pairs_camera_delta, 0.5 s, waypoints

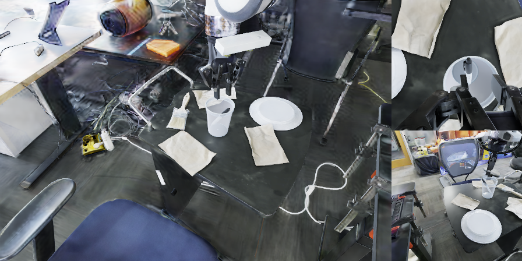R 79 -110 733, 7 82 56, -90 30 -33, 36. Camera 599, 0 -72 -70

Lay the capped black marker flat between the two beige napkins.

position x=-3 y=+2 z=+16 rotation rx=-0.9 ry=-7.3 rz=-9.5 grip=-8
